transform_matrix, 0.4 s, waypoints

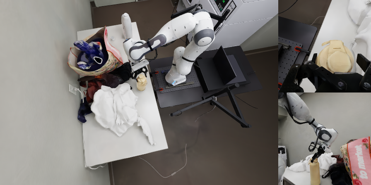R 355 56 223, -21 61 -76, 95 31 -1, 88. Camera 465 471 1196, -6 -29 -95, -98 20 0
matrix: -0.226 0.952 -0.206 0.355 0.729 0.305 0.612 0.056 0.646 -0.012 -0.763 0.223; gripper: 0.088

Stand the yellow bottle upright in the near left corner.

matrix: -0.239 0.950 -0.201 0.354 0.726 0.313 0.613 0.055 0.645 0.000 -0.764 0.225
